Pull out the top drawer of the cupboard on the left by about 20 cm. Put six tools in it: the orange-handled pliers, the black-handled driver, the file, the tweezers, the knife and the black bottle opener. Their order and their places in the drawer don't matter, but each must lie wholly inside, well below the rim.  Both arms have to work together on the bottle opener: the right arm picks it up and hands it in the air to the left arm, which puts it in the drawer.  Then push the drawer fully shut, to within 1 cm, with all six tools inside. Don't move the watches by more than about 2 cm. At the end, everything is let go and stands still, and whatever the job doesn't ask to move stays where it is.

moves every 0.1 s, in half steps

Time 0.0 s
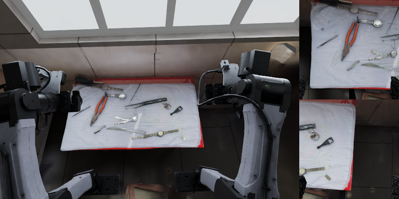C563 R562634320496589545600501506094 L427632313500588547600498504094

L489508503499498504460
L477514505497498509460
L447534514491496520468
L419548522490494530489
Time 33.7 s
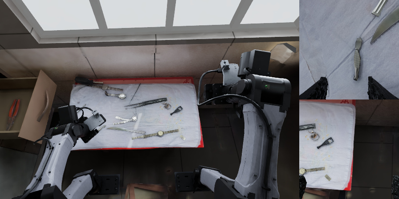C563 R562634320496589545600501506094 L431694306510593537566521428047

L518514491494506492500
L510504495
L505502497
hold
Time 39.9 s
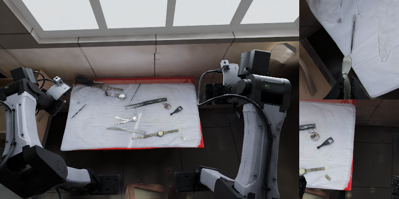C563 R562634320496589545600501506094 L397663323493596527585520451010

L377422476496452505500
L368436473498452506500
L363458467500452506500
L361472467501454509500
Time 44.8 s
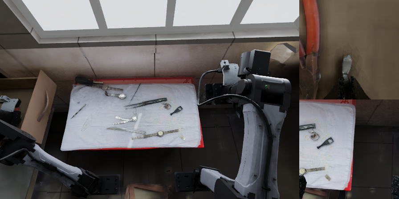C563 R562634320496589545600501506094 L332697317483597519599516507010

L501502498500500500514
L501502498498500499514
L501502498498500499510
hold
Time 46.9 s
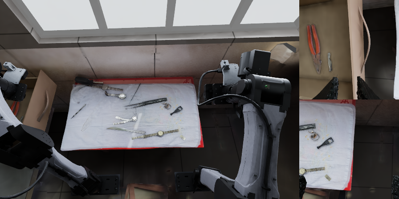C563 R562634320496589545600501506094 L367651329474594524596527495023

L648520543496506488500
L646522542497506489500
L647530540496506488500
L645542540496504488500
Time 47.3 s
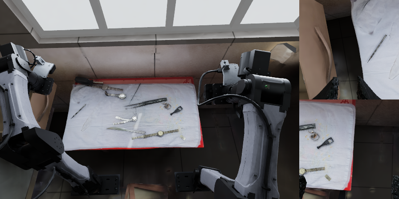C563 R562634320496589545600501506094 L393652337483595525597521486023

L644550541496504488500
L642560541497504489500
L638560548502504488500
L637560552504504489500
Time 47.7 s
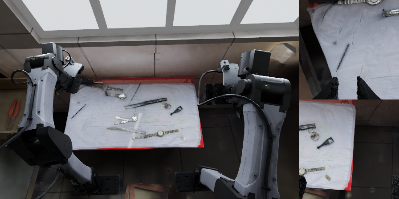C563 R562634320496589545600501506094 L418660342491597522596514477023

L637558556506504489500
L641564557506506487500
L645576558504506487500
L647586559501506485500
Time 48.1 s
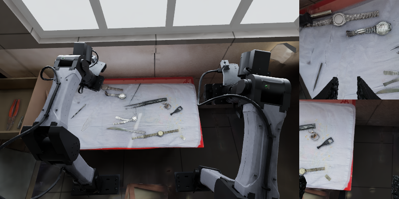C563 R562634320496589545600501506094 L440664348496596527594512470023

L651596560497506484500
L653602559495508484500
L653598561497508482500
L632602559501506484500
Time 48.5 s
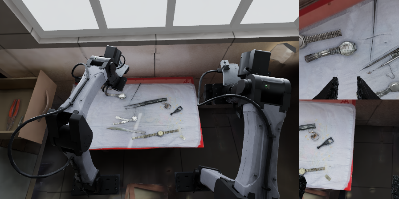C563 R562634320496589545600501506094 L463676354503597524592506462023

L613614554503504484500
L573616541502500488500
L546620528501498492500
L524598516498498493500
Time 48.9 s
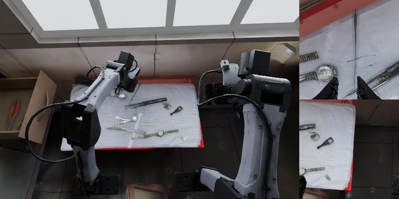C563 R562634320496589545600501506094 L473687358508596526592503460023

L517572512497498495500
L517552512
L516548508
L514550502495498496500
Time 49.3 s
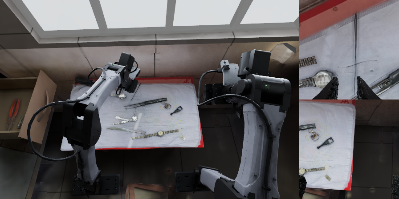C563 R562634320496589545600501506094 L474689360509596528592503461023

L515550501495498496500
L511546497492500497500
L509532497494500498500
L507512498
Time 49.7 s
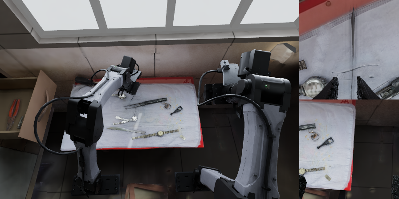C563 R562634320496589545600501506094 L475695360509596525592501461023

hold
L500496500
L499496497
L499496497
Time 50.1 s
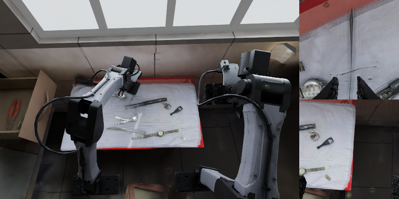C563 R562634320496589545600501506094 L475696360510596525592501461023

L498496499
L498494499
L498494499
L498494499
L498494499
L498494499
L498494499
L498494499
L498494499
L498494499
L498494499
L498494499
L501508503497500501500
L506520506
L508534509495500503500
L511544512492500504500
L512554515491500503500
L510556514491500503500
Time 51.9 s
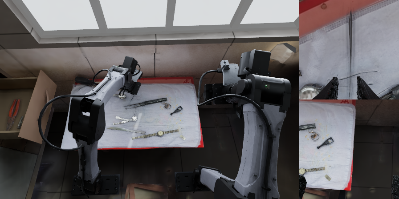C563 R562634320496589545600501506094 L476699361510597524592500461023

L506552508491498503500
L506544508492498504500
L507540511492498504500
L505538510492498504500
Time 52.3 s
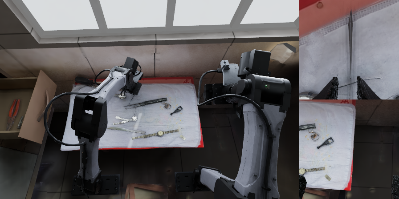C563 R562634320496589545600501506094 L477702362509597522592500461023

L504542506492498504500
L502546501492500504500
L501542498495500503500
L501538498495500503500
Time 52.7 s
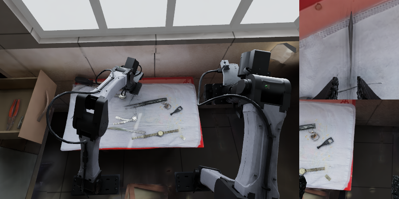C563 R562634320496589545600501506094 L477703363509597522592500461023

L501536498495500503500
L503536499495500503500
L503536499495500503500
L501536498495500503500
L501532498
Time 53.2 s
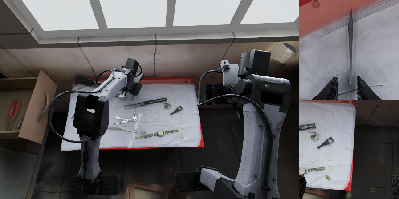C563 R562634320496589545600501506094 L477705362509598520592500461023

L502524501
L502510501
L501508503
L501508503
L501508503499500502495
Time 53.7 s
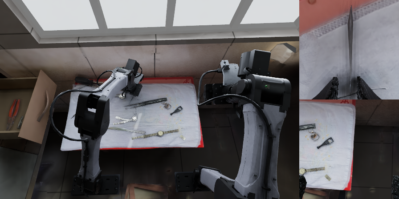C563 R562634320496589545600501506094 L477706362508598520592500461023

L501508503499500502495
L502506501499500502492
L502508501499500502492
L502508501497500501493
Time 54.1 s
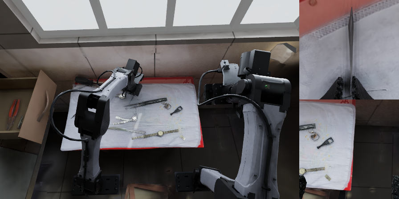C563 R562634320496589545600501506094 L477706363508598520592501461013

L501508498497500501494
L501506498497500501495
L499506496497500501495
L500506494
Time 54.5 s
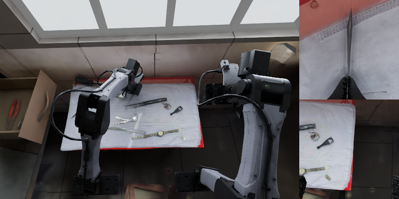C563 R562634320496589545600501506094 L477706363507598521592501461004

L500506494
L502506494
L502506494498500499506
L502506494
L502506494
L502506494
L502506494
L502506494
L502506494
L502506494
L502506494
L500484487
L500462481
L473426468497496501500
L447390457499494504500
L400368446500490506500
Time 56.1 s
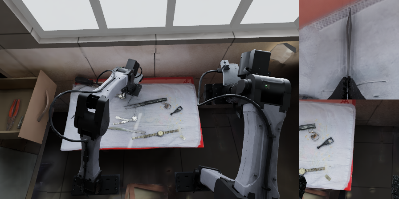C563 R562634320496589545600501506094 L475704359506598517592501462004

L363350448506486508500
L334352455509482511500
L328366454508484513500
L332382447505488516500
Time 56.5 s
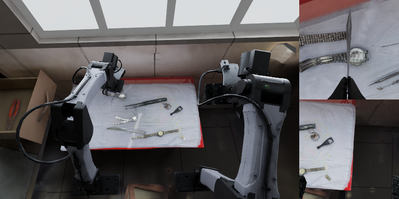C563 R562634320496589545600501506094 L453687356502598520596503473004

L337388440503490518500
L337386438502492520500
L338380436504492520500
L339372440506492521500
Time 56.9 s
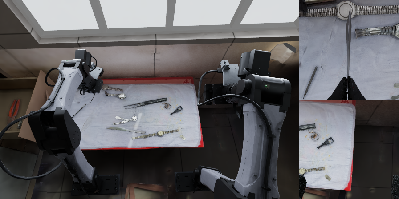C563 R562634320496589545600501506094 L428678349495598517598508482004

L340364443510492522500
L339366440510492522500
L340372435507492523500
L339386432505492523500
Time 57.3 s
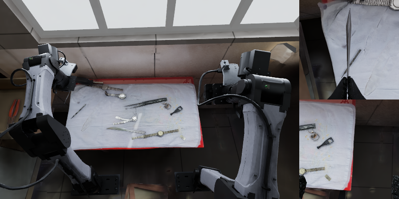C563 R562634320496589545600501506094 L403664345487597520598515491004

L337400431505492523500
L335428431501492522500
L335454433498492520500
L335474439497492522500
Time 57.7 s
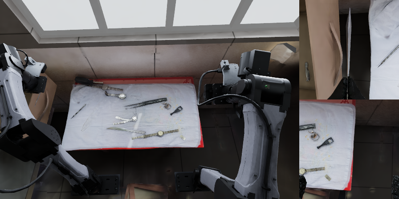C563 R562634320496589545600501506094 L376656337478595522597523501004

L336480442499492523500
L335476445502492526500
L328470454507492530500
L335486462508494526500
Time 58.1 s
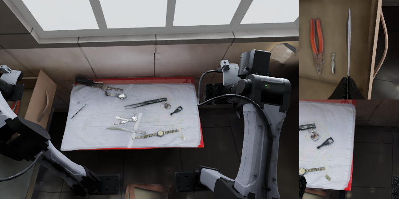C563 R562634320496589545600501506094 L351659330471594519596528508004

L347504466507494523500
L380534475504498514500
L409552482505502510500
L437558492505506504500
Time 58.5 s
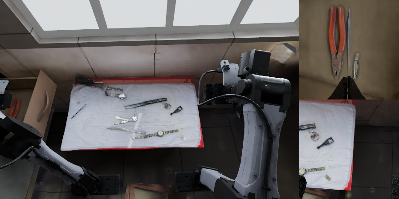C563 R562634320496589545600501506094 L334671325469594515595529511004

L454562498506508500500
L465566505507508498500
L472572503506506496500
L477564501506506496500
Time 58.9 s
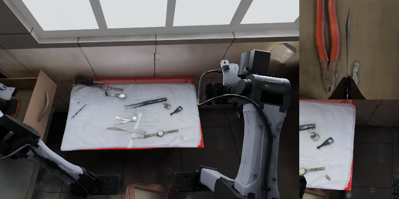C563 R562634320496589545600501506094 L331686325475596514597524509004

L477554501507504498500
L477542499508504503500
L479534499509504505500
L479512499508504507500
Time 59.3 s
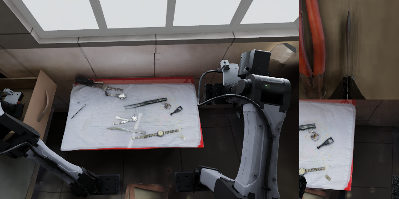C563 R562634320496589545600501506094 L331697325478597513597521508004

L478494501508502507500
L478480501510502508500
L482476498508502507500
L484476497509502505500
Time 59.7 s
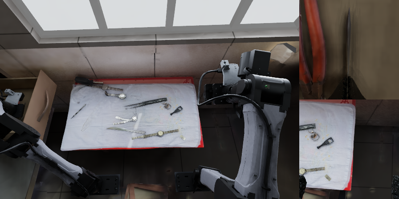C563 R562634320496589545600501506094 L330698325476596515597523508004

L487478494507502504500
L489478494505502504500
L492478497
L495474503505502504500
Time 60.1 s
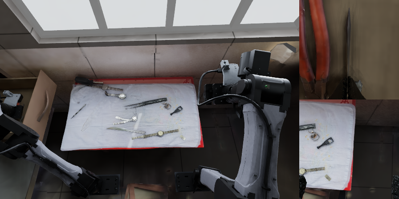C563 R562634320496589545600501506094 L329699324477596516597522508004

L498476506505502504500
L499476504
L497476501
L497478501
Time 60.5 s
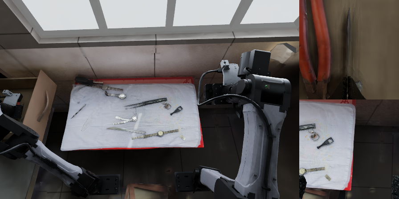C563 R562634320496589545600501506094 L328697325476596517597523508004

L498482499
L500492500
hold
hold
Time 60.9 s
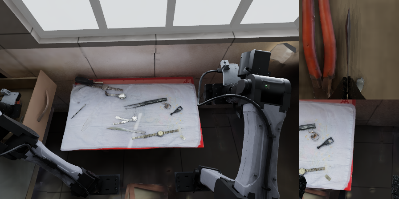C563 R562634320496589545600501506094 L328695325475595518597524508004

L501504498
L501504498
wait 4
L500502500498498499533
L500502500498498499533
L500502500498500499520
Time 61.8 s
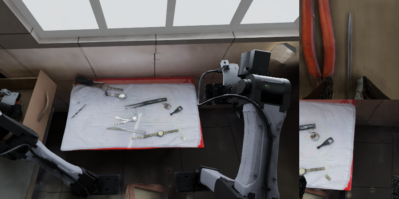C563 R562634320496589545600501506094 L328695325475595518597524508036

hold
hold
hold
L502480501
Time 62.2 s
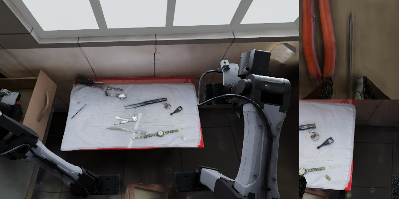C563 R562634320496589545600501506094 L328695325475595518597524508036

L503458499499500502500
L507426498501498504500
L514404496502498507500
L521372494502498513500
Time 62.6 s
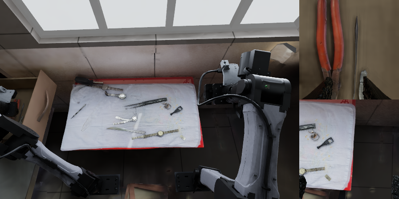C563 R562634320496589545600501506094 L328689325474595519597525508036

L521346494502496520500
L540338494501500522500
L559346494498504520500
L600384485491518510500
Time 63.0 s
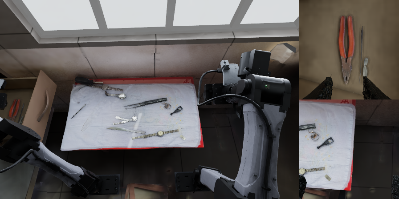C563 R562634320496589545600501506094 L333663326464590524593535507036

L626412483487532506500
L654452475483546501500
L667482473480556496500
L667498479480562496500
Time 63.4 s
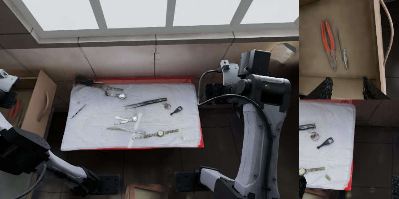C563 R562634320496589545600501506094 L356652322469591526592536485036

L665504485483564494500
L671512487485568493500
L674516484487568494500
L675526480490568492500
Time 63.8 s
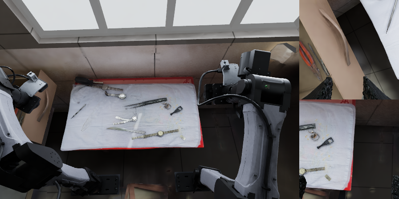C563 R562634320496589545600501506094 L382653320479594528583533454036

L672534477490568492500
L668546476490568492500
L664554476490568492500
L661562478492566493500
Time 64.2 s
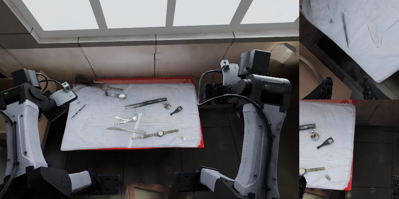C563 R562634320496589545600501506094 L409659316492596527562526426036

L656564480494564494500
L653566483496562494500
L650566484497562495500
L650566484497562495500
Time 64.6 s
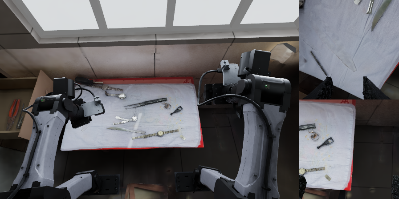C563 R562634320496589545600501506094 L435668311502597523533521408036

L651564483498560493500
L650566484498558493500
L649568482496556492500
L627586485496546492500
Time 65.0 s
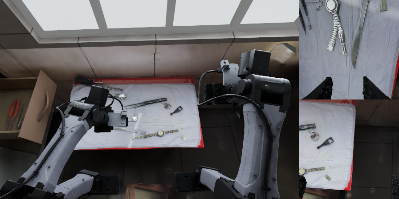C563 R562634320496589545600501506094 L458677307511598519499519402036

L604606490494534492500
L565612496494518494500
L541600503497508495500
L525562508502502494500
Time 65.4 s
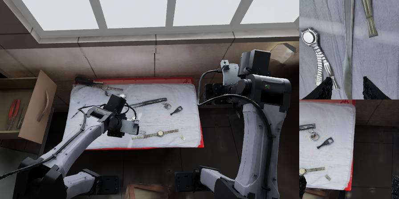C563 R562634320496589545600501506094 L467692306514598514488516402036

L518536508502500494500
L513520504
L509520497
L508522490
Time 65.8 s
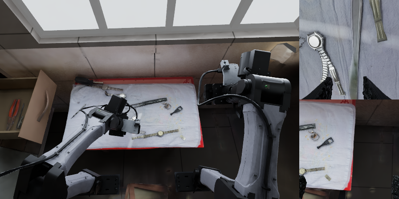C563 R562634320496589545600501506094 L469693308515597518488520403036

L506522487494500498500
L506520487494500498500
L505512491
L503506497
